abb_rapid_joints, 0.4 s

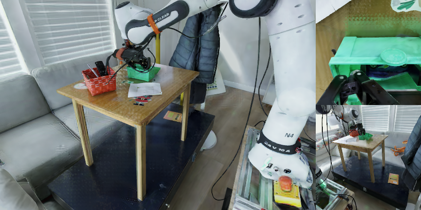R joints -9 26 11 -89 -26 111 98, 681 -73 28, 0 -31 -95, 100 6 -2, 67. Camera 142 670 369, 43 -74 -52, -86 -51 0
MoveAbsJ [-8.6,25.9,10.6,-88.7,-25.6,111.4,98.2], vmax, fine, tool0;
g_MoveTo 66.9;

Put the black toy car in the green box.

MoveAbsJ [-8.8,25.1,10.5,-90.4,-25.7,113.3,98.6], vmax, fine, tool0;
g_MoveTo 26.8;
